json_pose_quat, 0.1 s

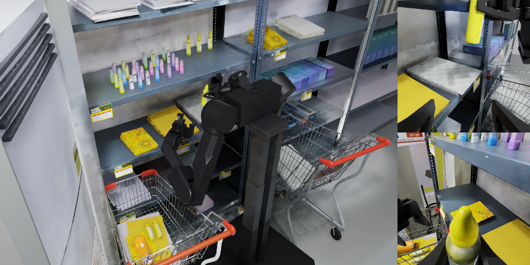R 336 -11 330, 56 81 -16, 83 -56 2, 28. L 299 129 228, 40 -92 1, -92 -40 1, 59. Camera -904 1084 1214, 63 -53 -56, -65 -76 0
{"right": {"position": [0.336, -0.011, 0.330], "rotation": [0.297, -0.670, -0.360, -0.577], "gripper": 0.028}, "left": {"position": [0.299, 0.129, 0.228], "rotation": [0.392, 0.591, -0.384, 0.591], "gripper": 0.059}}

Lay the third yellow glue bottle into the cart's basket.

{"right": {"position": [0.335, 0.045, 0.292], "rotation": [0.309, -0.681, -0.404, -0.527], "gripper": 0.000}, "left": {"position": [0.302, 0.131, 0.227], "rotation": [0.384, 0.594, -0.387, 0.591], "gripper": 0.060}}
